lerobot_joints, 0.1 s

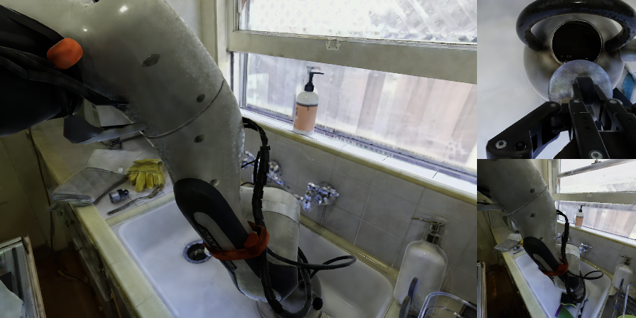R joints -53 46 22 -106 -163 185 -50, 544 -242 18, 49 -5 -87, -13 -99 -2, 16. Camera 174 -527 575, 59 67 -46, 76 -65 2
{"j1.pos": -53.2, "j2.pos": 45.6, "j3.pos": 22.4, "j4.pos": -106.0, "j5.pos": -163.2, "j6.pos": 185.1, "j7.pos": -49.9, "grip.pos": 18}

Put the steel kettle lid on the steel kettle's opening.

{"j1.pos": -44.2, "j2.pos": 51.5, "j3.pos": 15.9, "j4.pos": -93.1, "j5.pos": -159.9, "j6.pos": 190.5, "j7.pos": -48.9, "grip.pos": 0}
